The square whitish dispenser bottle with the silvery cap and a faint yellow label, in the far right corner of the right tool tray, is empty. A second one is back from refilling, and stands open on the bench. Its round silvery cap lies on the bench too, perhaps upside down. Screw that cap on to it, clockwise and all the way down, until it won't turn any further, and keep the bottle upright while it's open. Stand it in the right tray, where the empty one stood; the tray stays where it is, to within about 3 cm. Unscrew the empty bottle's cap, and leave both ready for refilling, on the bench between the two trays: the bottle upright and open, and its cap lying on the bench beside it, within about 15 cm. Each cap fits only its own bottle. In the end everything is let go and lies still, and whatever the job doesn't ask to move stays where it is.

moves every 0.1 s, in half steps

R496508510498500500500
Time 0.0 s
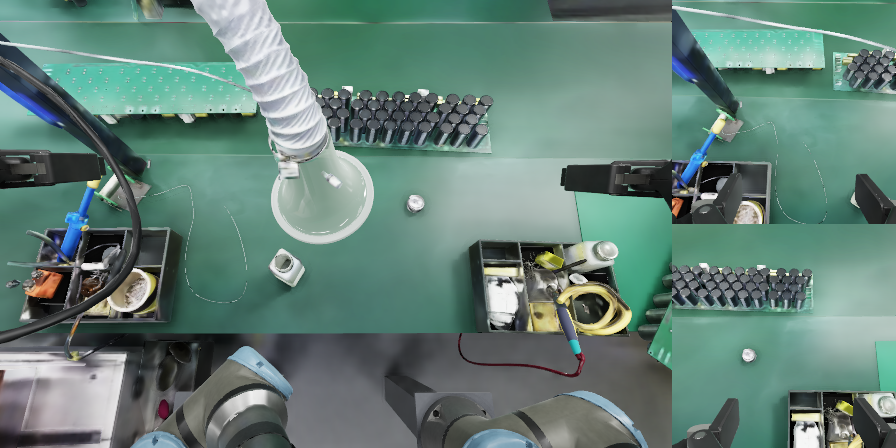C571 R579594292503588547600497499088 L419592293499587550600499503088

R482534535494502502500
R463572570486506505500
R441614599478510507500
R428654615472512509500
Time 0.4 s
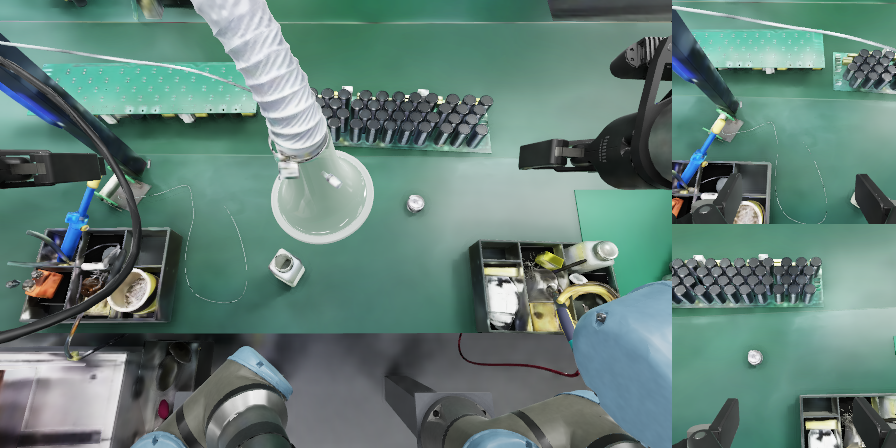C571 R572608305502592539600500495088 L419592293499587550600499503088

R422688614468514508500
R423716604466516508500
R426732585464518506500
R433736561464518504500
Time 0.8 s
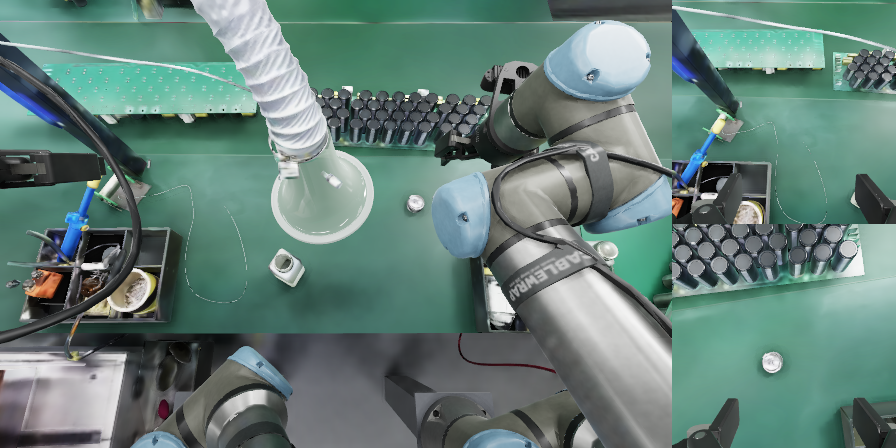C571 R558647323500598518599503484088 L419592293499587550600499503088

R444724537468518502500
R457696518472514501500
R470656503478512501500
R480598497486508501500
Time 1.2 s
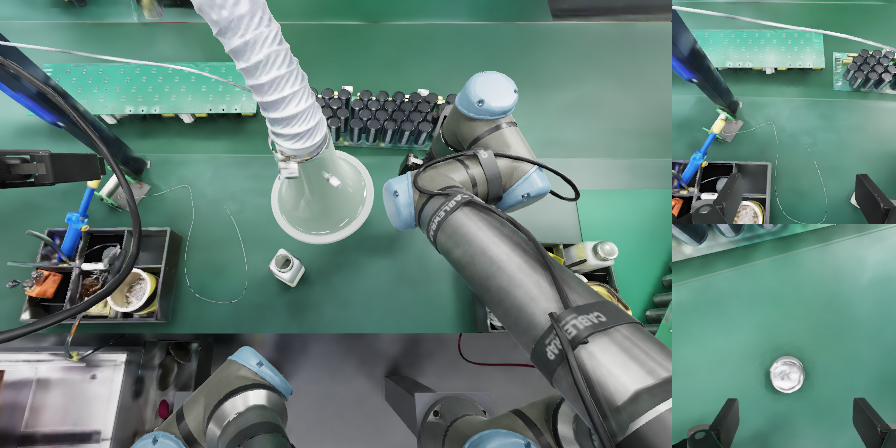C571 R551680326500600501597500475088 L419592293499587550600499503088

R490544498494504500500
R496512500
hold
hold
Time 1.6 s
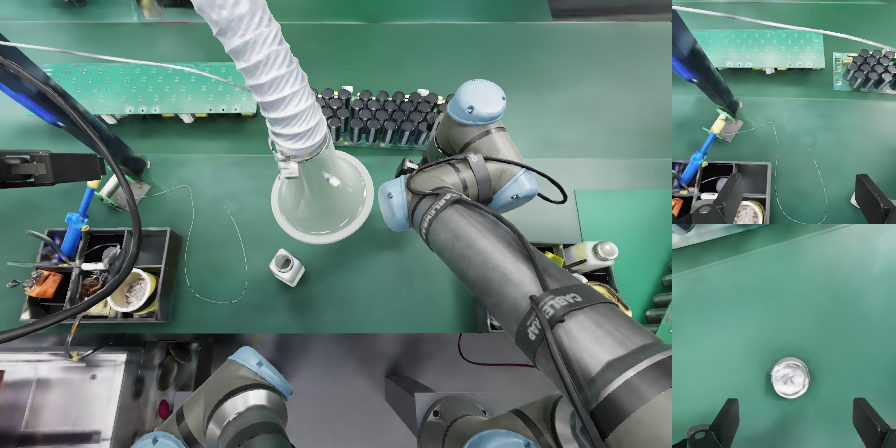C571 R550683326501600500597499474088 L419592293499587550600499503088

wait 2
R502520500500500502500
R510564498502500504500
R520602491502500506500
R521596487502500506500
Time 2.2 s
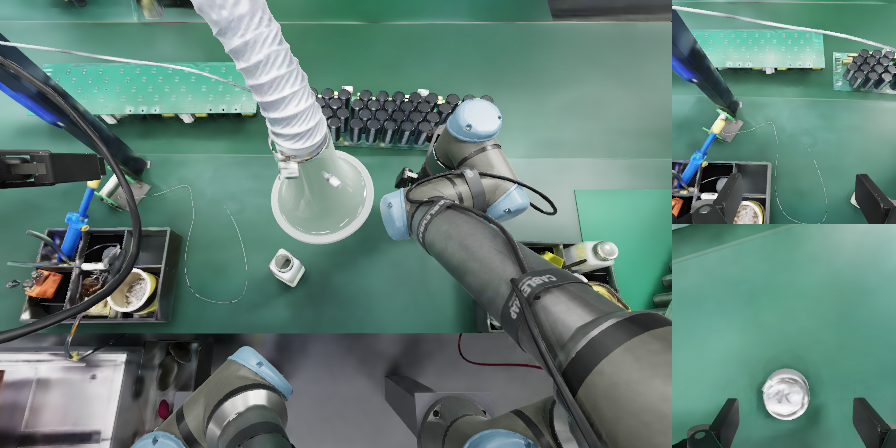C571 R552695325498600501597502474088 L419592293499587550600499503088

R512552491
R504514496
hold
hold
hold
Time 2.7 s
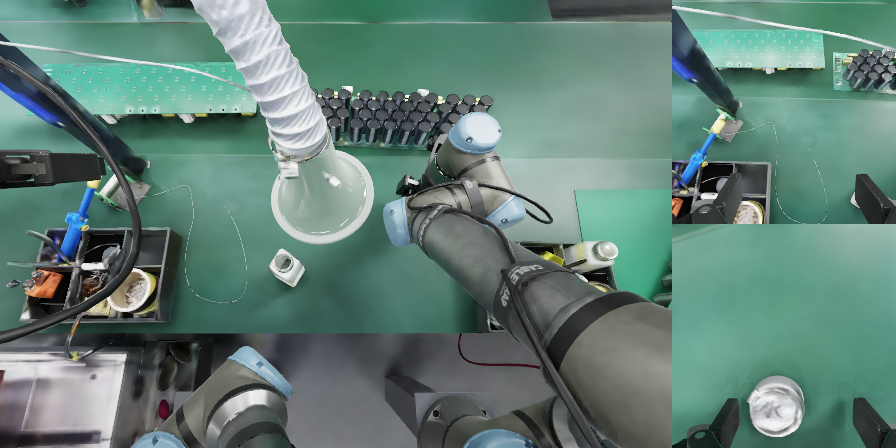C571 R553699324497600501597503474088 L419592293499587550600499503088

R502500500500500500460
R500500500500500500460
R500500500500500500460
R500500500500500500460
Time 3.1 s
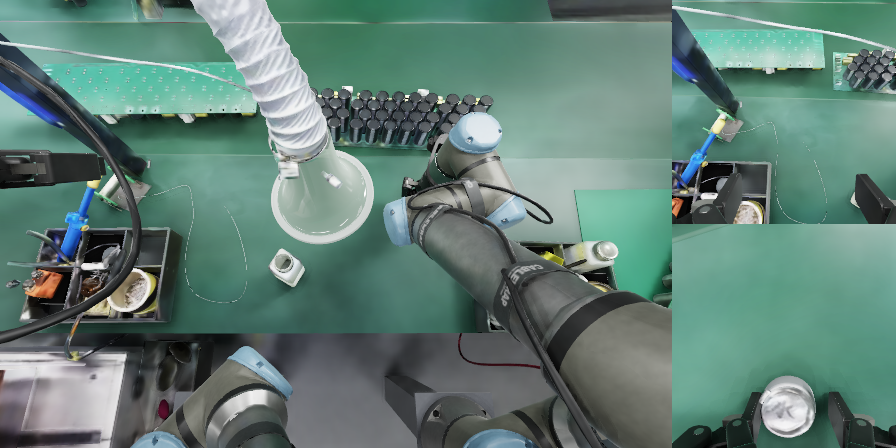C571 R553699324497600501597503474052 L419592293499587550600499503088

R500500500500500500460
R500500500500500500460
R500500500500500500460
R500500500500500500460
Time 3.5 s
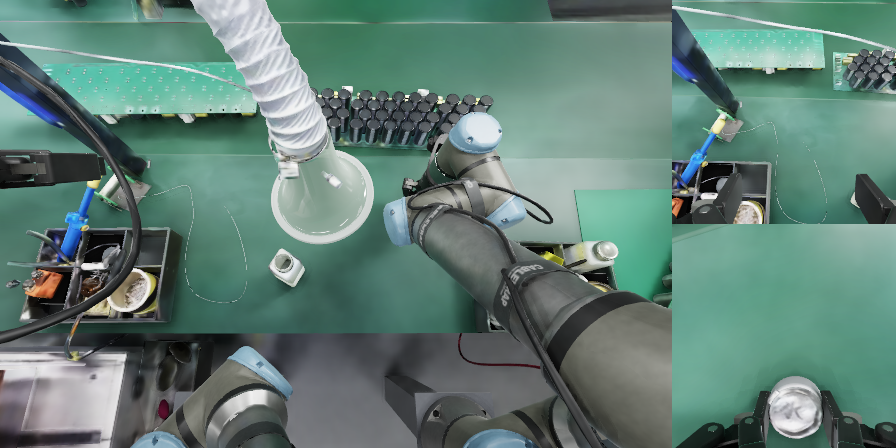C571 R553699324497600501597503474043 L419592293499587550600499503088

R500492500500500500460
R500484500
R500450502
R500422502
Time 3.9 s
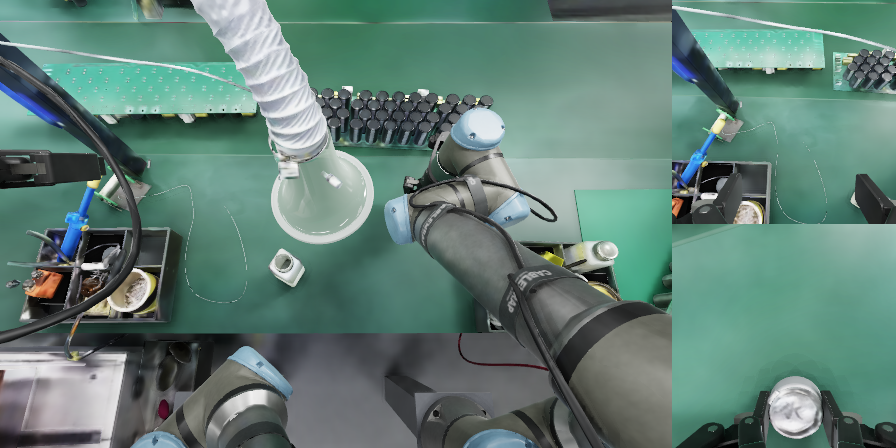C571 R553694324497600500597503474040 L419592293499587550600499503088

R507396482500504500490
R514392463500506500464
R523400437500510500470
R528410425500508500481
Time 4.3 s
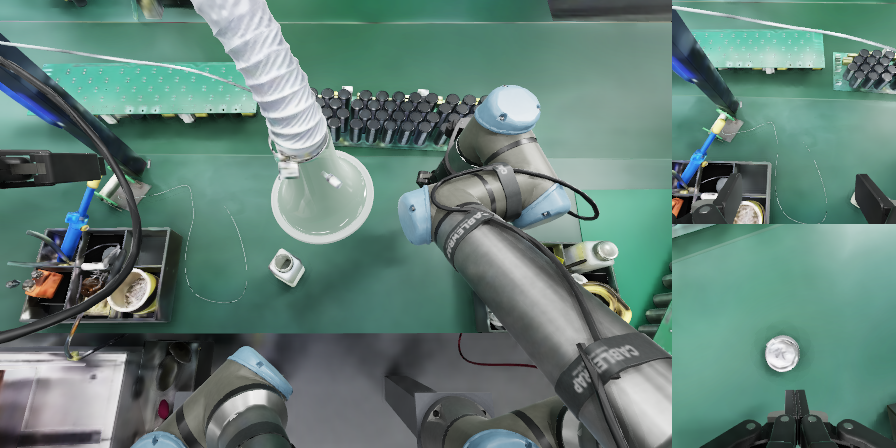C571 R556676317497600500596503471002 L419592293499587550600499503088

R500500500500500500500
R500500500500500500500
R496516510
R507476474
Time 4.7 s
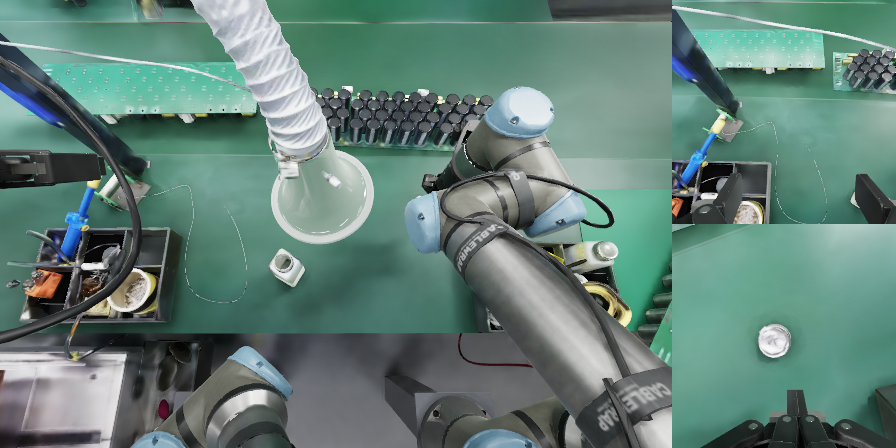C571 R557674315497600500595503470001 L419592293499587550600499503088

hold
hold
R500512506500496500540
R499522512500494500540
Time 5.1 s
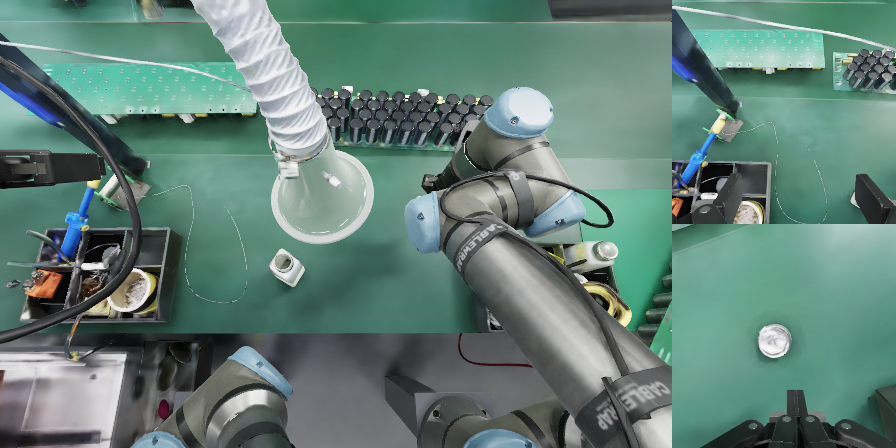C571 R557674315497600500595503470001 L419592293499587550600499503088

R499530514500492498540
R499526512500492498540
R499522512500492498540
R500522510500492500540
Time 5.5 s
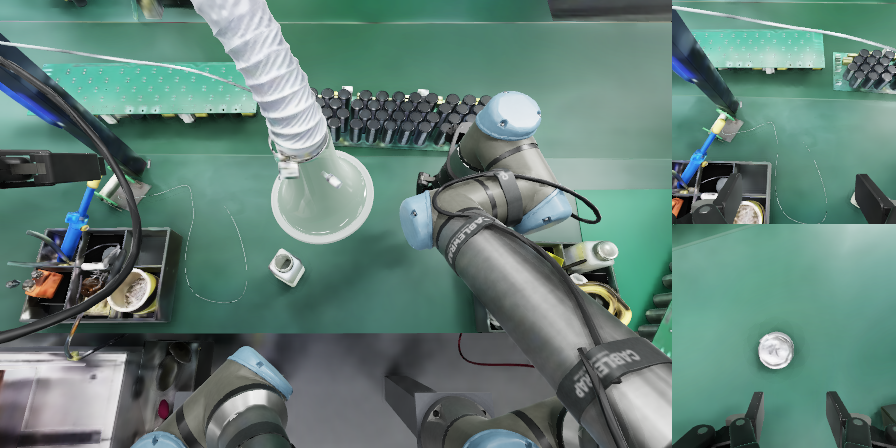C571 R557679317498600500597502476059 L419592293499587550600499503088

R500518510500496500536
R502516510500496500523
R500514508500496500510
R500514508
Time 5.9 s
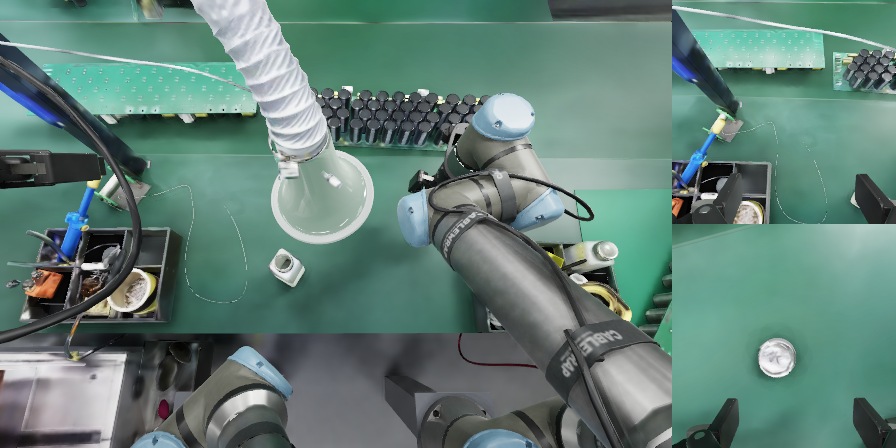C571 R557682319498600500598502478088 L419592293499587550600499503088

R500512508500496498500
R502512506
R502510506500496498500
R498510504
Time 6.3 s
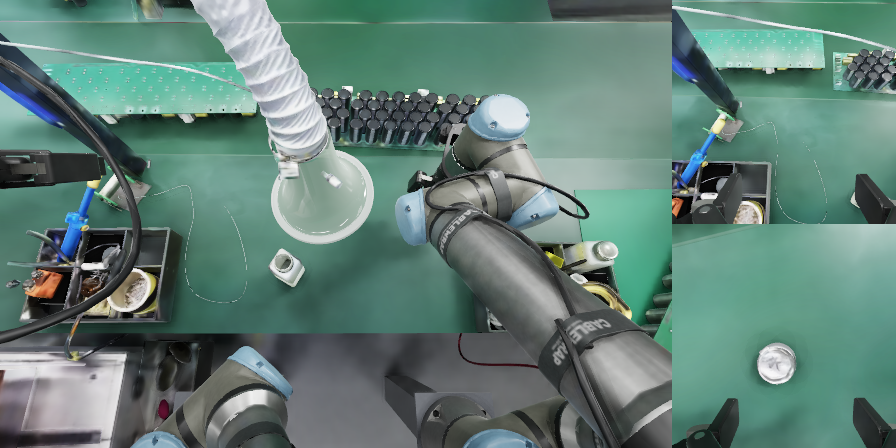C571 R557684320499600500598501480088 L419592293499587550600499503088

R498510504500496500500
R500510502
R500508504
R500506506
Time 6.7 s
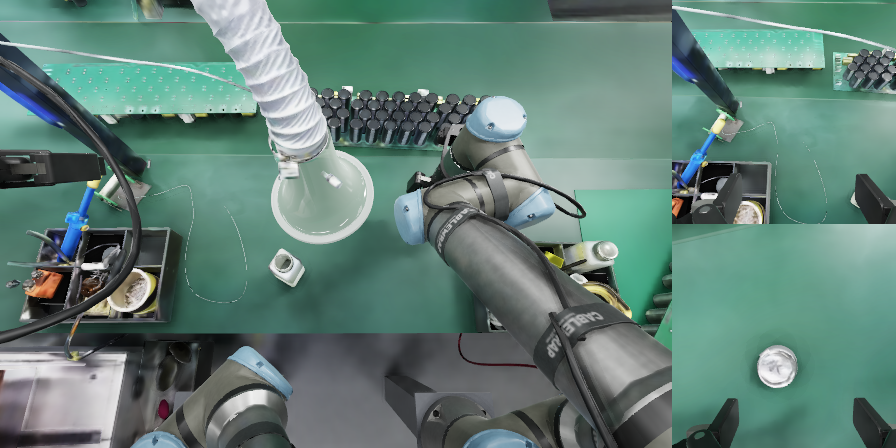C571 R557685320499600500598501481088 L419592293499587550600499503088

R500506506500498500500
R500506504
R500504504
R500504504500498500500
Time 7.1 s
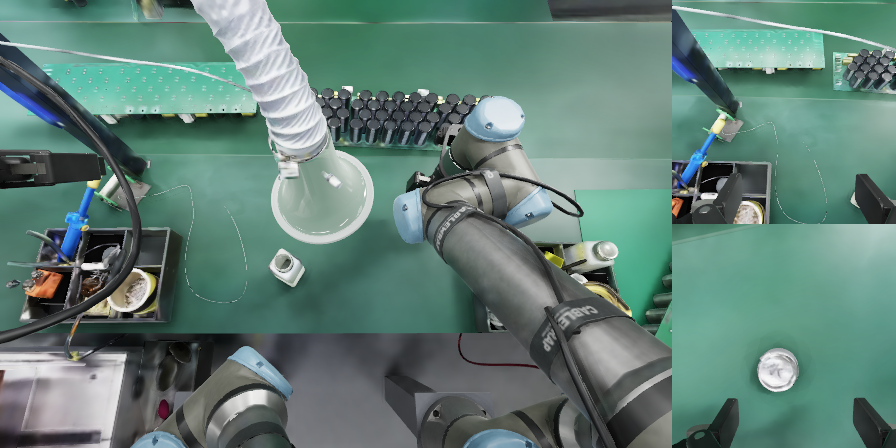C571 R557686321499600500598501482088 L419592293499587550600499503088

R500506504
R500506504
R500506504
R500504504500498500500
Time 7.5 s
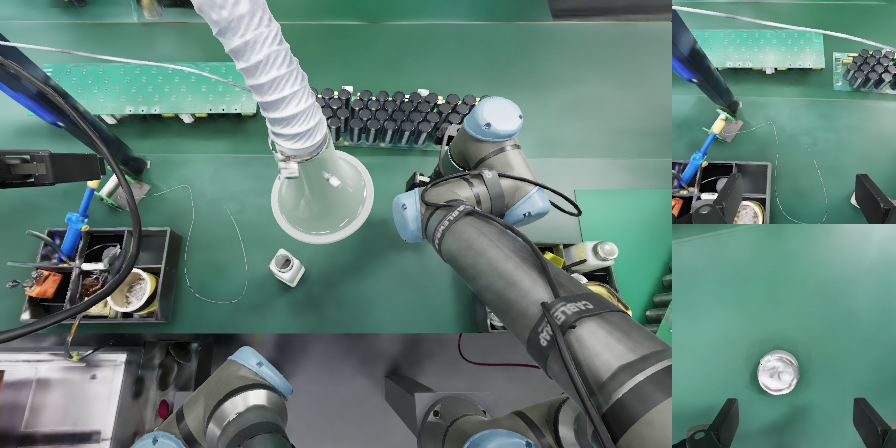C571 R557687321499600500599501483088 L419592293499587550600499503088

R500506504
R500504504
R500504502
hold
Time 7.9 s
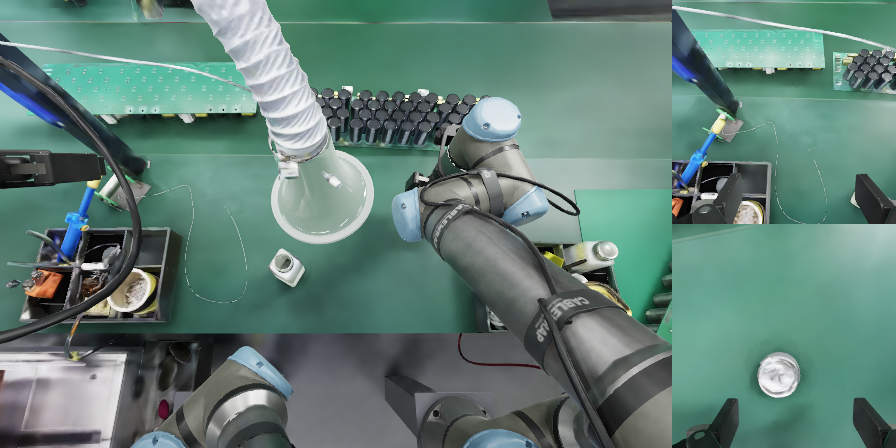C571 R557688322499600500599501484088 L419592293499587550600499503088

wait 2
R502524506
R501568514
R501586514
R500558506
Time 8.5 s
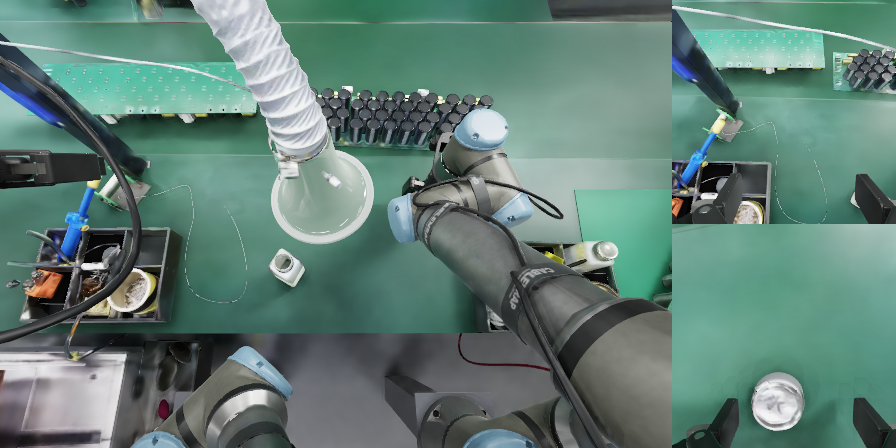C571 R557698324499600500599501484088 L419592293499587550600499503088

R500518500
hold
hold
hold
R500500500500498500460
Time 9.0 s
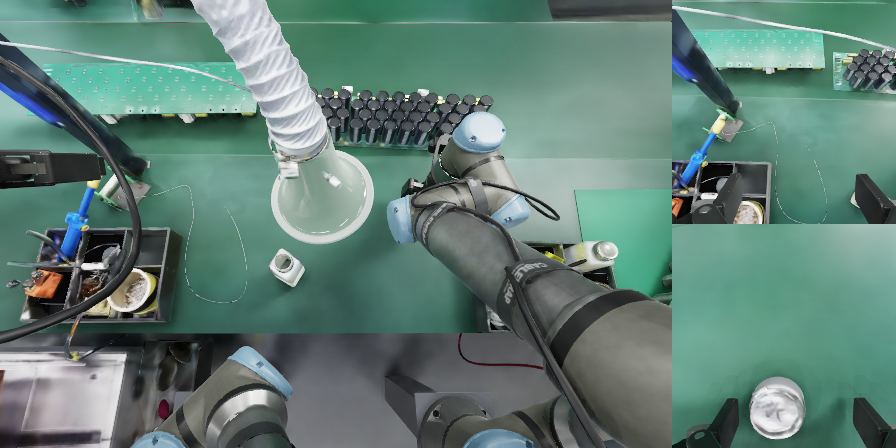C571 R557699324499600500599501484088 L419592293499587550600499503088

R500500500500498500460
R500500500500498500460
R500500500500500500460
R500500500500500500460
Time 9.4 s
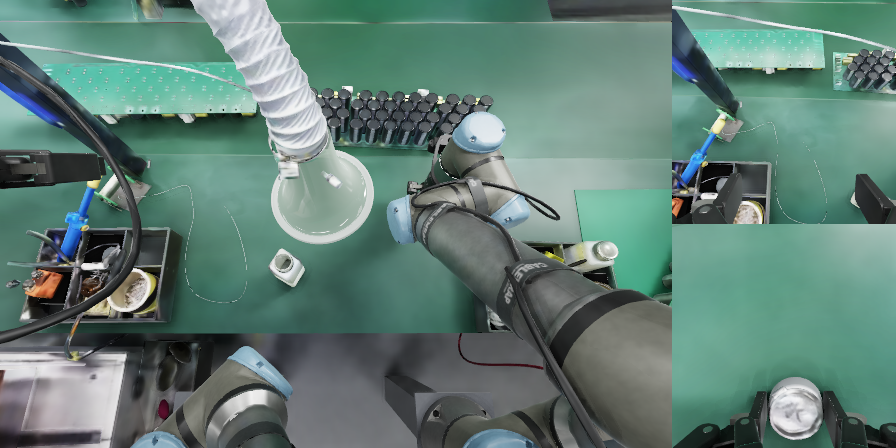C571 R557699324499600500599501485045 L419592293499587550600499503088

R500500500500500500460
R500500500500500500460
R500500500500500500460
R500500500500500500460
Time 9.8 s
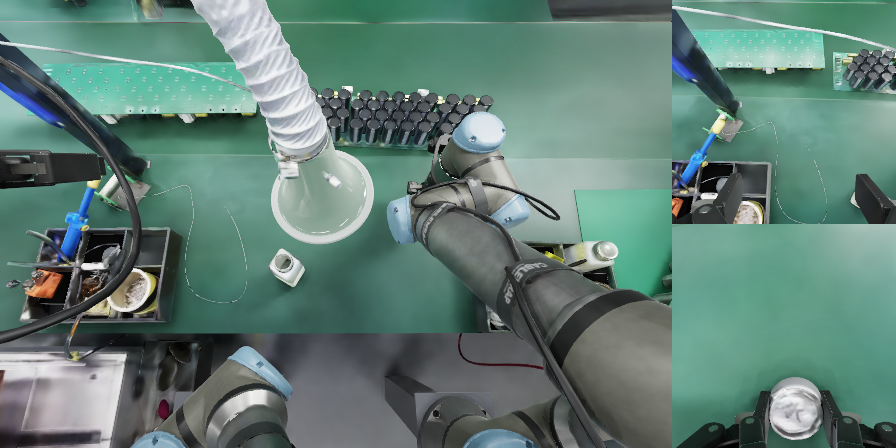C571 R557699324499600500599501485042 L419592293499587550600499503088

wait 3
R500492500
R500484500
R500450500
R500420502
R499404470502516500490
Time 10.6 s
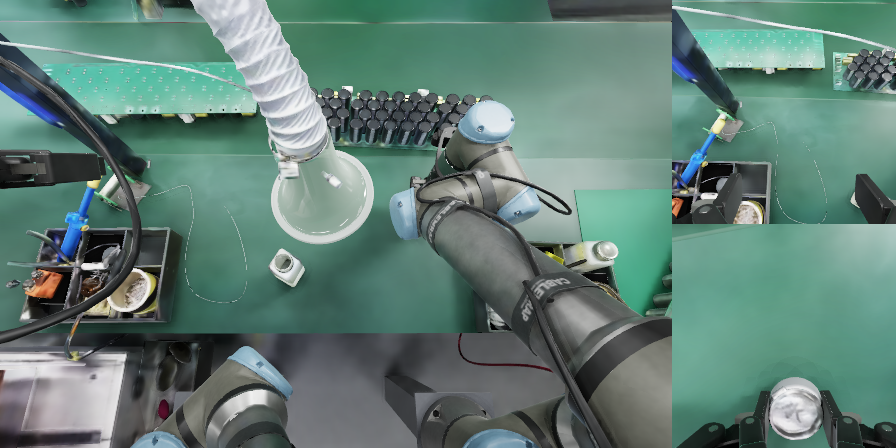C571 R557690323499600499599501484042 L419592293499587550600499503088

R499410438502530500490
R499446444500526500490
R499476476500510500490
hold
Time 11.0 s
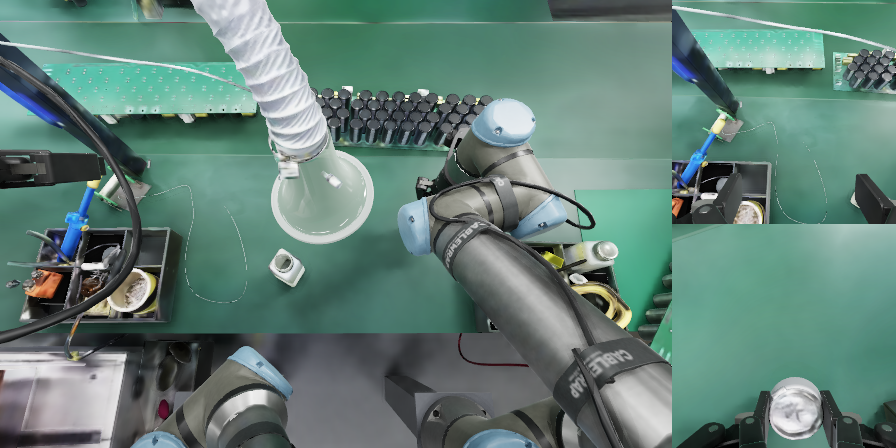C571 R557681315499600500596501472042 L419592293499587550600499503088

hold
hold
hold
R484490491
R448468461
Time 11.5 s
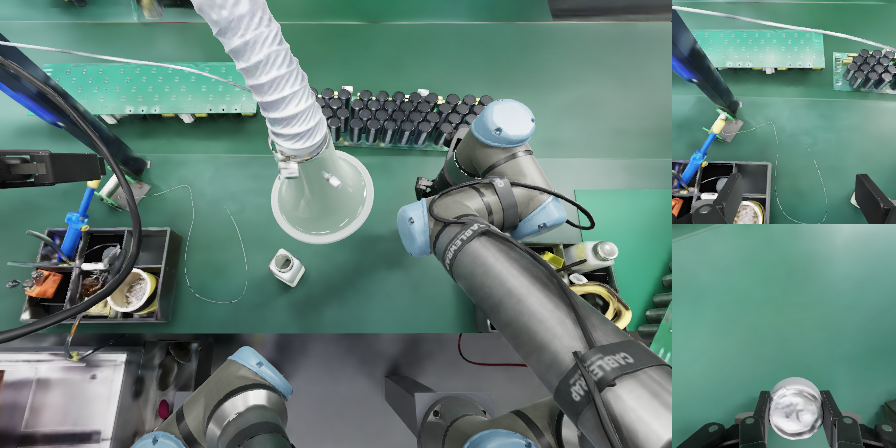C571 R555680314499600500596501472042 L419592293499587550600499503088

R404442415
R374422370
R372418336
R391426317500500498490
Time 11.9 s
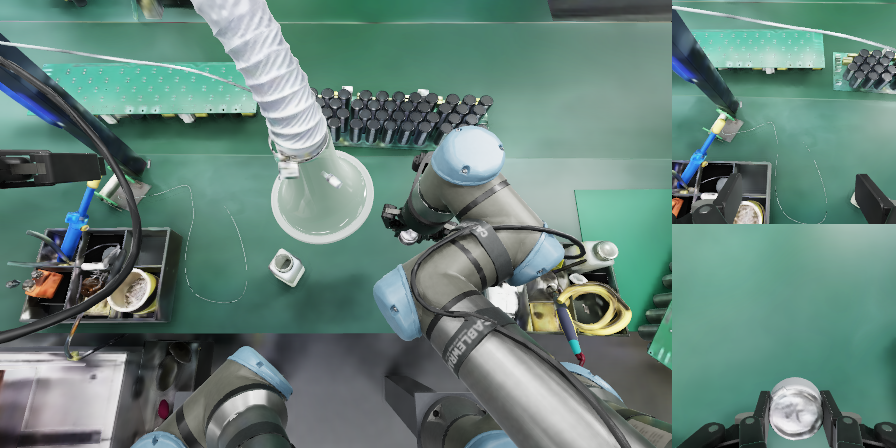C571 R534667291499600500596501472042 L419592293499587550600499503088

R421444316
R452464335
R476482373
R490494419
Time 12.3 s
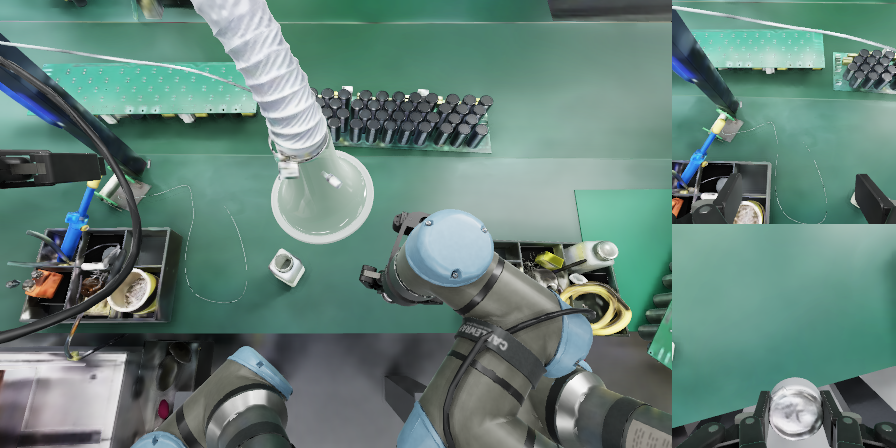C571 R526661263500600500596500472042 L419592293499587550600499503088

R498498464
R500500490
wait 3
L500504502498502500500
L502516504496510500500
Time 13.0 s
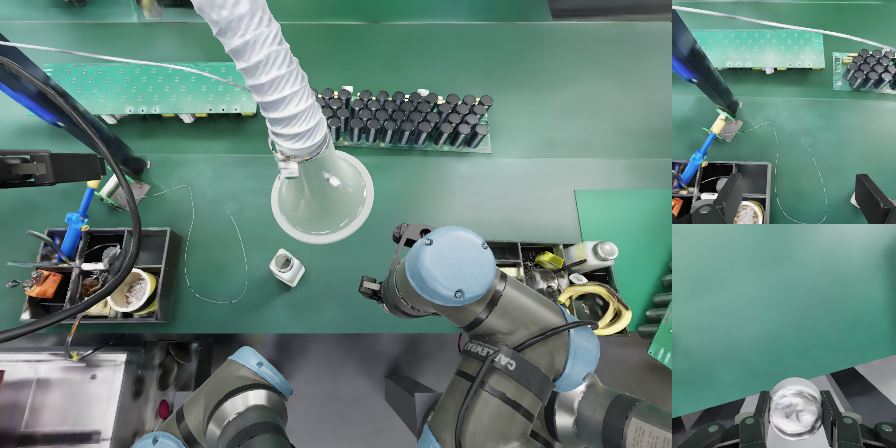C571 R525660261500600500596500472042 L419592293499587550600499503088

L506534508490520498500
L509554512486530495500
L513572515482538491500
L517582515482546491500
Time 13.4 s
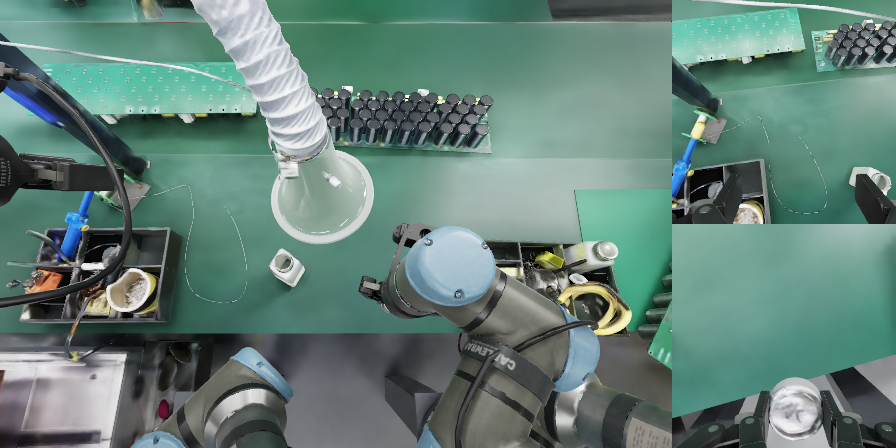C571 R525660260500600500596500472042 L421602295511590541599496483088

L523592513481552487500
L529596511481558485500
L534598508483560481500
L538596504485562479500
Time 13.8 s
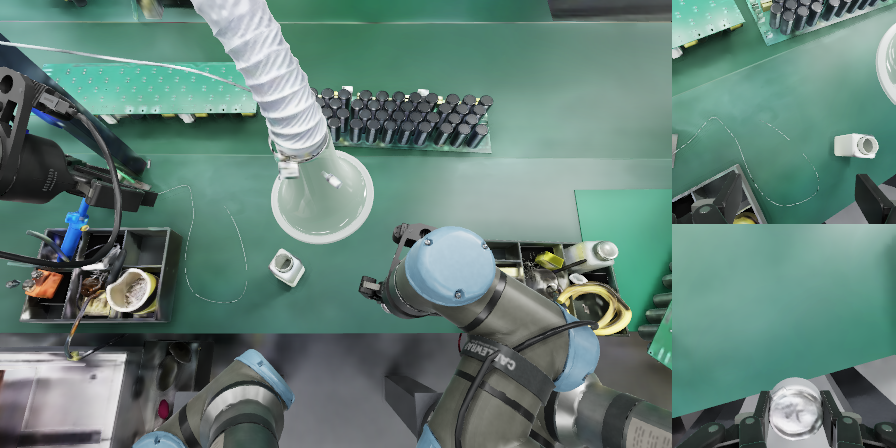C571 R525660260500600500596500472042 L426619297531592523586483451088

L540592500489560477500
L542586496491558476500
L542578492493554474500
L541570488495548474500
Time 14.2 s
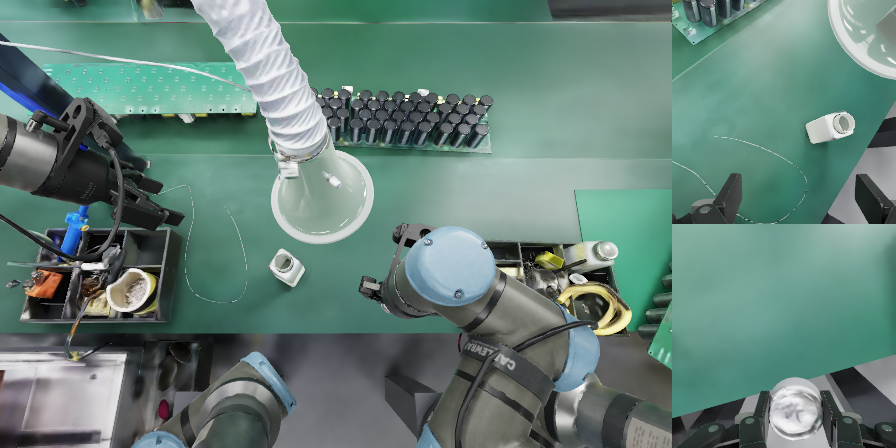C571 R525660260500600500596500472042 L433634296550587504560469426088

L537558488497542476500
L533546490499532480500
L524534491499524484500
L516522495498514490500
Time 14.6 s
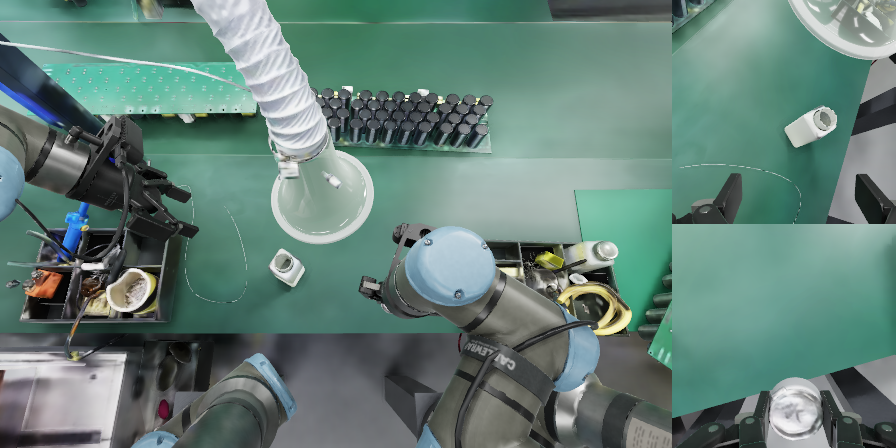C571 R525661260500600500596500472042 L438642294559580492540462417088

L508510496498508494500
L504502500
hold
hold
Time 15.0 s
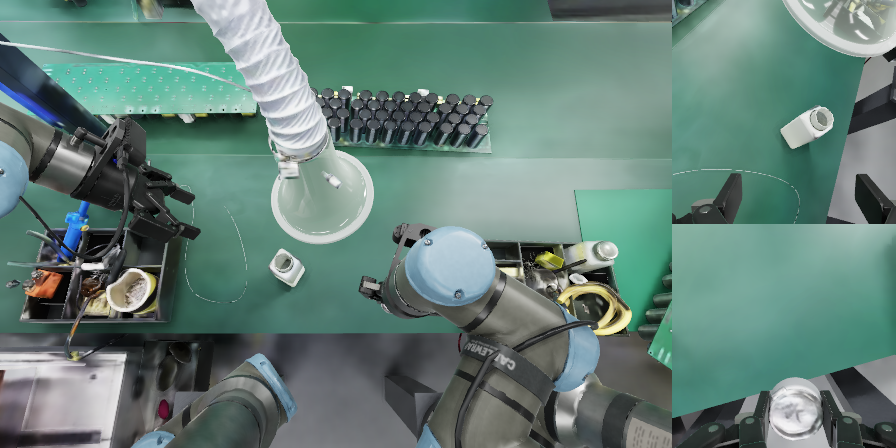C571 R525661260500600500596500472042 L439643294561579490537461416088

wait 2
L502504500
L504512500502508496500
L508524502502518490500
L514538503505528482500
L520548505505532476500
